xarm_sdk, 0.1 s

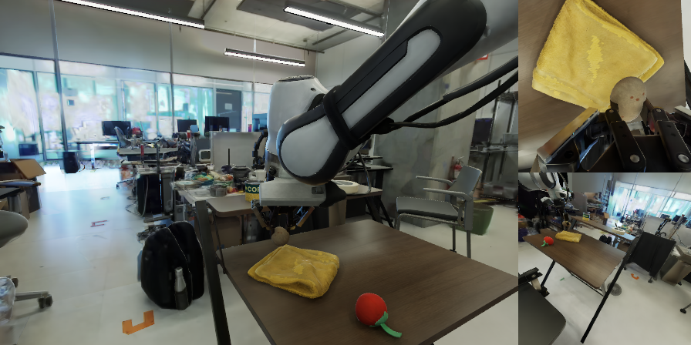R 761 273 103, 29 -11 -95, 34 94 -1, 31. Camera 275 550 345, 90 -41 -17, -41 -91 2
arm.set_servo_cartesian([761.3, 272.6, 102.8, -179.5, 18.1, 160.4])
arm.set_gripper_position(296)

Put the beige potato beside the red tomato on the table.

arm.set_servo_cartesian([711.6, 277.7, 102.6, -179.8, 18.2, 160.1])
arm.set_gripper_position(0)
